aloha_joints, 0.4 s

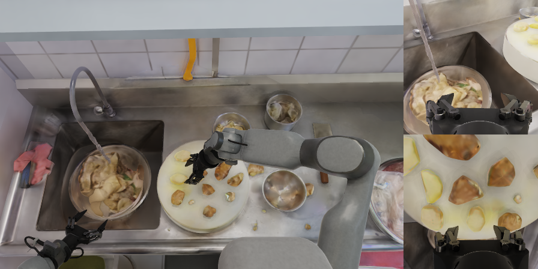R joints 54 77 -106 93 -86 20 22, 445 127 148, 1 50 -87, -100 2 1, 69. L joints 97 -67 -89 -115 -5 28 73, 290 456 135, 74 -30 -60, -39 -92 -2, 89. Camera 54 53 1255, 45 1 -89, 0 -100 -1
[1.699, -1.173, -1.554, -2.008, -0.083, 0.493, 1.269, 1.00, 0.934, 1.343, -1.846, 1.615, -1.495, 0.352, 0.384, 0.77]

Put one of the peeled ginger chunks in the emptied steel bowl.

[1.699, -1.173, -1.554, -2.008, -0.083, 0.493, 1.269, 1.00, 0.910, 1.336, -1.828, 1.605, -1.551, 0.352, 0.400, 0.77]
